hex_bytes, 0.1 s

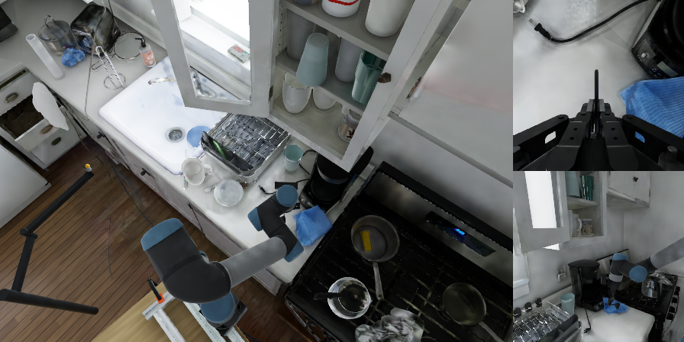R 120 1329 504, 4 98 21, 100 -3 -5, 4. Camera 1457, 0 89 46, 100 0 0

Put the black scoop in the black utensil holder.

84F7897907DE8B085FFFF
